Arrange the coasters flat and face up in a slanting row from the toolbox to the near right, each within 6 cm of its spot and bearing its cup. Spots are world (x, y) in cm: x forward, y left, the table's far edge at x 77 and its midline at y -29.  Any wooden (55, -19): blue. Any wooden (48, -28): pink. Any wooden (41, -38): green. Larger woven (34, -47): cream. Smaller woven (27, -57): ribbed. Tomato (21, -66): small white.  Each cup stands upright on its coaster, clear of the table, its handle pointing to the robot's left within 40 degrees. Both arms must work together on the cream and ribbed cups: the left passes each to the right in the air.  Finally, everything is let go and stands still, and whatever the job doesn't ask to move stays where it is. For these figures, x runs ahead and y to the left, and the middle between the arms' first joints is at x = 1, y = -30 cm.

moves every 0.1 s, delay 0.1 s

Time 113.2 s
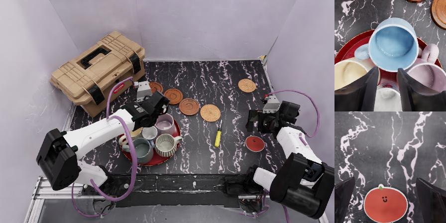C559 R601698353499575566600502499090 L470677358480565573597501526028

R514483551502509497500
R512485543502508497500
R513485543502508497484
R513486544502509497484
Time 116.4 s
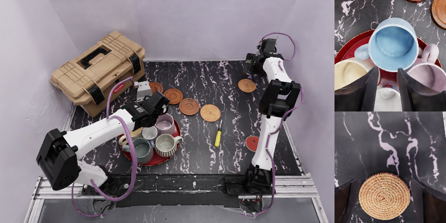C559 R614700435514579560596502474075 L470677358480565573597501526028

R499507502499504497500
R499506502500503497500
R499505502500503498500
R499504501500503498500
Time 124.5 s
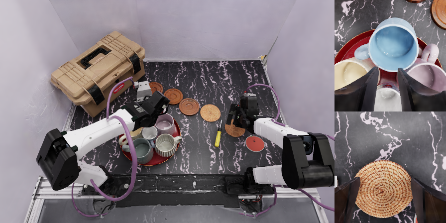C559 R583706359517579559596499474075 L471677358480565574597500526028

R494468497504491499500 L522494516514499496500
R490460497508484499500 L526492521519498495500
R484463493510477499516 L525492520521498495500
R480469490509472499516 L519495519520497495500
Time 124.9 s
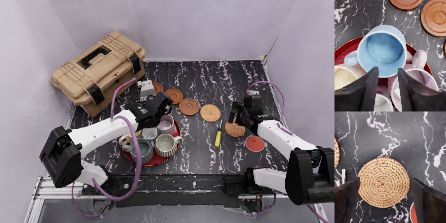C559 R582695359513573567598500481079 L477676362482556581597494525028

R477478488508470499512 L511504517515497497500
R476486485506469499500 L506510516510498498500
R475489483506468500500 L504509512506499499500
R474487484507468501500 L502505508504499500500
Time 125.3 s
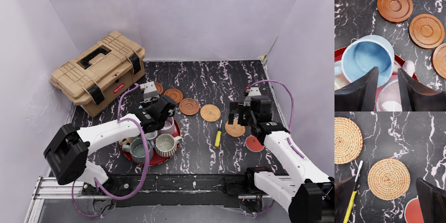C559 R577685357497564577600499505091 L479679366482549586596489526028

R474484484508468502500 L502500505503500500500
R472483484509467502500 L500499503
R469483483508466503500 L499501502
R467482482508466504500 L498502501
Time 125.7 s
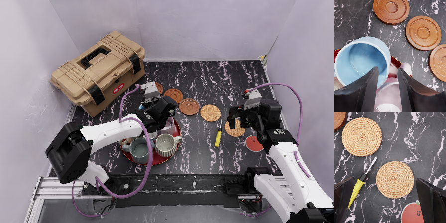C559 R571677352474554580595498532091 L480679367483547587596487526028

R466480481507468505500 L498502501
R467477483507471506500 L498502500
R470475485507474506500
R475477490506479505500
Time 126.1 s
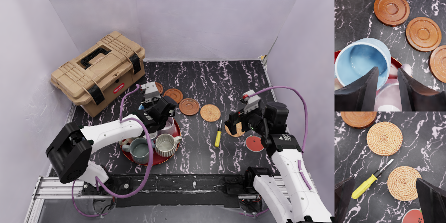C559 R565673348457548576587499550091 L480679367483546587596488526028

R479480492504484504500
R482483493503487503500
R484484493502490503500
R485484494503491503500
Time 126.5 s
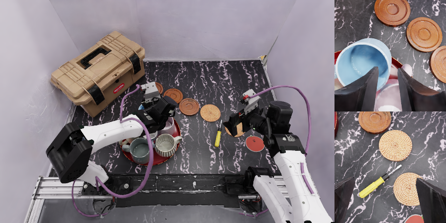C559 R562669346450546574582499557091 L480679367482546587596488526028

R485486494502491503500
R486487495502491503500
R486487495501492503500
R486487495501492503500
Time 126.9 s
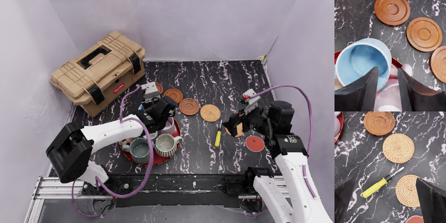C559 R561666345447544573581499559091 L480679367482546587596488526028

R487489496501493502500
R490491497501494502500
R492494498501494502500
R493495499501495502500
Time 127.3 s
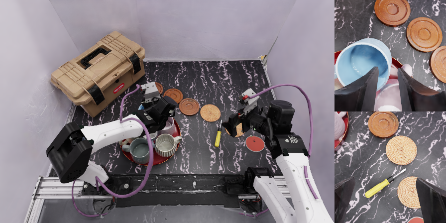C559 R559665344446544572579499561091 L480679367482546587596488526028

R493494500501495502500
R493494500501495502500
R494494500501495502500
R495496500501496502500
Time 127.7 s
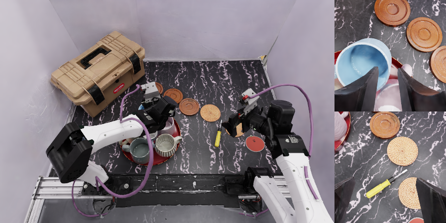C559 R558663344444543571578499563091 L480679367482546587596488526028

R497498500
hold
hold
R501501502
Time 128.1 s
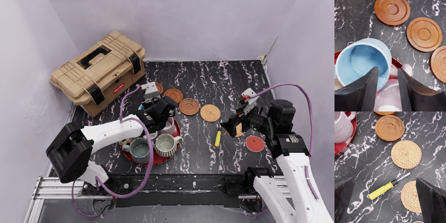C559 R557663343441542569576500565091 L480679367482546587596488526028

R502500502
R501500501
hold
hold
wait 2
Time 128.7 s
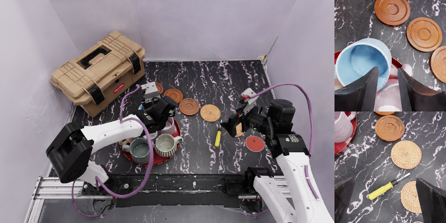C559 R557663344441541569576500565091 L480679367482546587596488526028

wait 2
R501502500 L500511505498500498500
R501502500 L499521510496501495500
R501502500 L500530514496501495500
R501502500 L504532516498501495500
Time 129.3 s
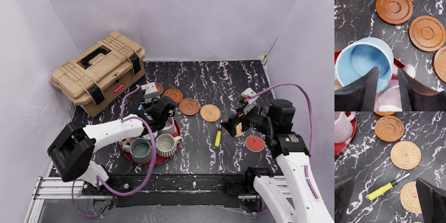C559 R557663344441541569576499565091 L477686369480550585595489528028

R501502500 L510518513500502494500
R501502500 L511507509502503495500
R501502500 L509497507502503495500
R501502500 L507493506503502495500
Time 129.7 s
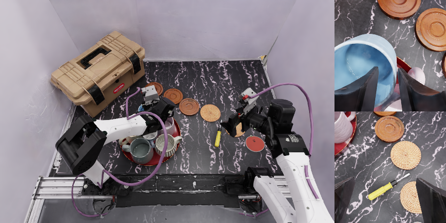C559 R557663344441541569576499565091 L478690370481550584595488528028

L506494505502502496500
L505495504502502497500
L504496504501502497472
L503496502501501498472
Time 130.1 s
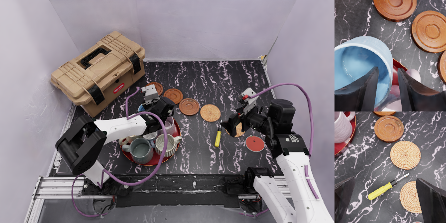C559 R557663344441541569576499565091 L480690371483550585595486527018

L502497501500501499483
L500497500501500500495
L501498500501500499495
L500497500501500499495
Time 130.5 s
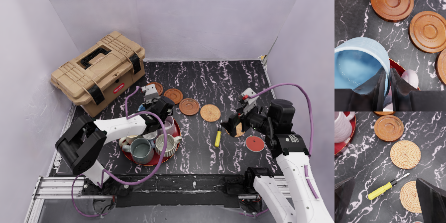C559 R557663344441542569576500565091 L480690372485550585596485526006

L500490499
L500482499
L500470499
L500459499
L500453501
L501451503503498499495
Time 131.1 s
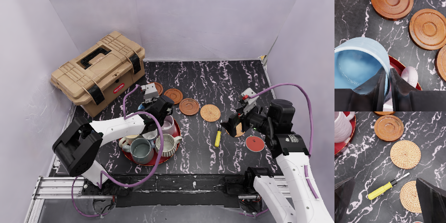C559 R557663344441542569576500565091 L480684371486552584596486524006

L499462503503497499495
L499473502503498499495
L499480503503498499495
L500480504504498498495
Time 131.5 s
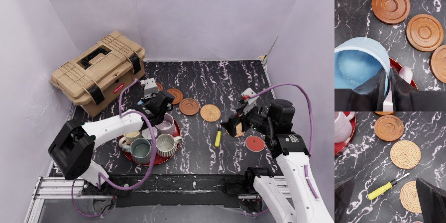C559 R557663344441542569576500565091 L479681370485553583596489525006

L502479505505498497495
L503478506506498497495
L503478506506498497495
L502481506505498497495
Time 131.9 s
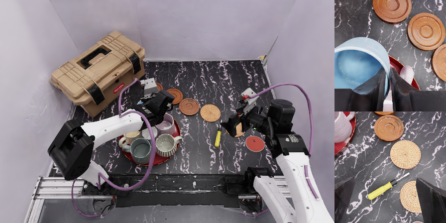C559 R557663344441542569576500565091 L480679370486553584596487524006

L499488504504497499495
L497496502502497500495
L497501501
L497503501
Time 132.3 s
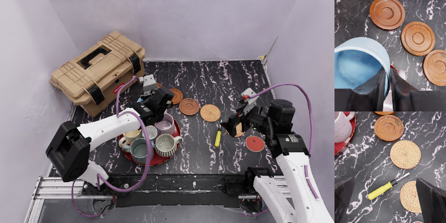C559 R557663344441542569576500565091 L480675372486550585595484526006

L498503500
L499503500
L500503500
L500504500
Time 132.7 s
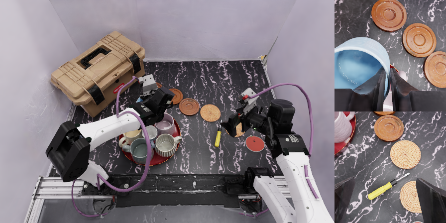C559 R557663344441542569576500565091 L480675372484549586595484527006

L500503500
L500503500
L500503500
L501503500
L501496506498502501495
L502489511497503501495
L504488525494507500495
L507490537490511500495
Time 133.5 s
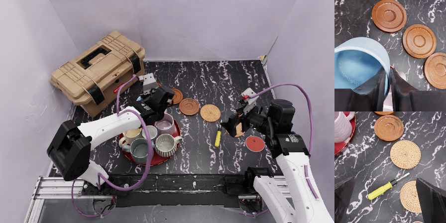C559 R557663344441542569576500565091 L480672375484550585595484527006

L507498535489513501495
L510508535486516502495
L514514532485519502495
L516513535485520501495
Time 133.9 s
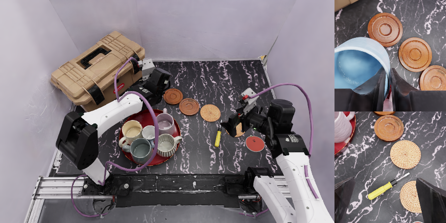C559 R557663344441542569576500565091 L480671388488557581596487523006

L516513539486520500495
L515514538486521500495
L515513536486521500495
L516516535486521501495
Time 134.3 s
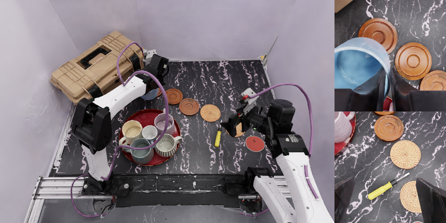C559 R557663344441542569576500565091 L481675402496566575599491514006

L515518533486520501495
L514516524488518500495
L512519518489517500495
L510518513490515500495
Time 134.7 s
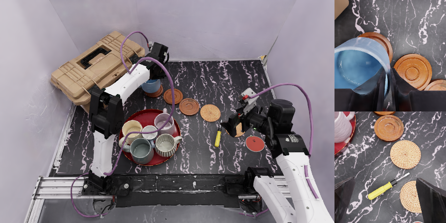C559 R557663344441542569576500565091 L483681415502574567600494504006

L510513509492513499495
L509513506495511498495
L508513501496510498495
L507509499497509497495
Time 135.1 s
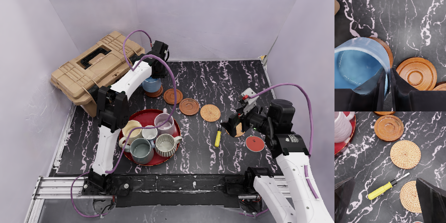C559 R557663344441542569576500565091 L484686417504577563600496499006

L508510500498508497495
L507511500498507496495
L507512500499506496495
L507514500499506496495
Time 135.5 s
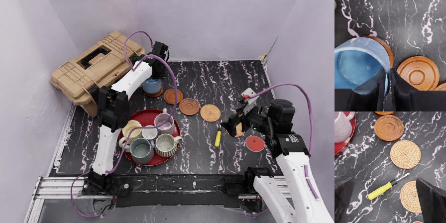C559 R557663344441542569576500565091 L484687417505578562600496498006

L507515500499506496495
L507513501499506496495
L508510502500506496495
L507508502500505496495
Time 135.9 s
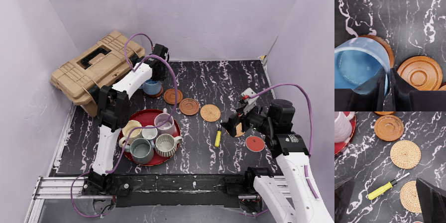C559 R557663344441542569576500565091 L484690417505578562600496497006

L507507501500505496495
L506506500499505496495
L506506500499505496495
L506506500499505496495
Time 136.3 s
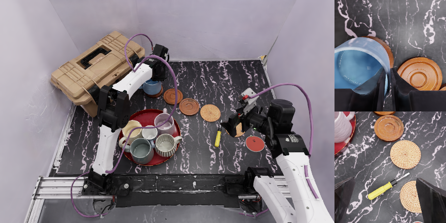C559 R557663344441542569576500565091 L485691417506578562600495497006

L506505500499505497495
L505503500500504498495
L505500500500503498495
L503499500
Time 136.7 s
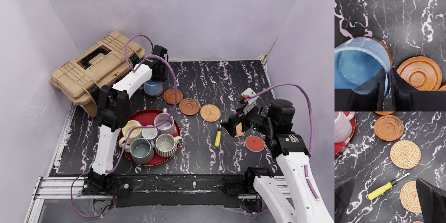C559 R557663344441542569576500565091 L486692417510579561600493493006

L501498500
hold
L499498500
L499498501
